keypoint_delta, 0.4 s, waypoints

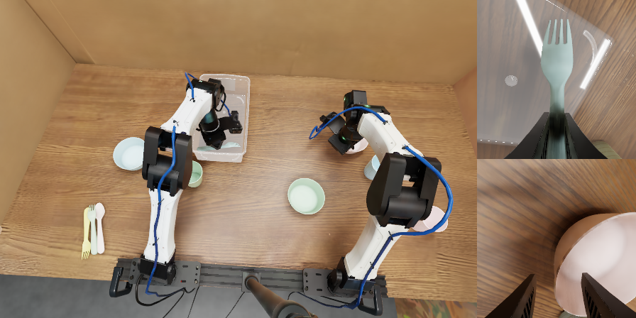R 367 811 389, 17 98 14, 78 -22 59, 43. L -64 817 385, 14 97 -21, 35 -25 -90, 14. Camera 862, 1 92 38, 100 -1 0

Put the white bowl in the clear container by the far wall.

R500512498532490518466510468 L499506501504497489495503511
